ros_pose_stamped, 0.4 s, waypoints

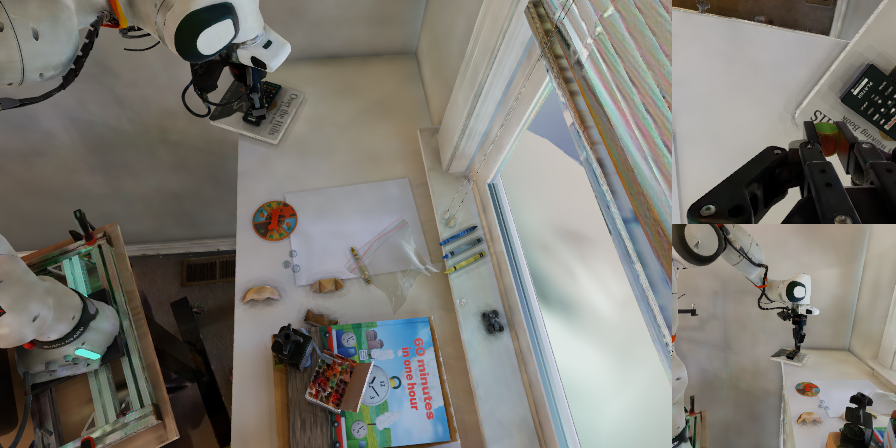R 539 198 103, 1 -2 -100, 19 98 -1, 19. Camera 405 -465 850, 20 41 -89, 90 -43 1
pose: {position: {x: 0.5385, y: 0.1981, z: 0.1026}, orientation: {x: 0.096, y: 0.995, z: -0.007, w: 0.007}}
gripper: {position: 0.0190}

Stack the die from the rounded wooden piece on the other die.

pose: {position: {x: 0.5689, y: 0.2579, z: 0.0956}, orientation: {x: 0.101, y: 0.995, z: -0.004, w: 0.000}}
gripper: {position: 0.0000}
